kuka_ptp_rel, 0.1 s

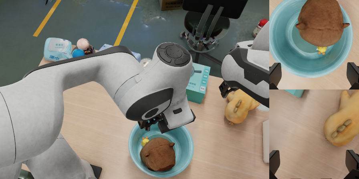R joints 19 -24 -19 -153 -10 129 -63, 389 -250 239, 0 0 -100, 43 -90 0, 85. L joints -35 -40 -18 -159 -15 119 57, 194 -17 275, -2 -2 -100, -60 80 -1, 85. Camera -109 -14 968, 49 13 -86, 26 -97 0

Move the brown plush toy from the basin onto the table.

R: GRIP(84.6)
L: PTP_REL {A1 -0.56, A2 0.00, A3 -0.72, A4 -0.06, A5 -0.25, A6 0.01, A7 -0.77}
L: GRIP(85.0)
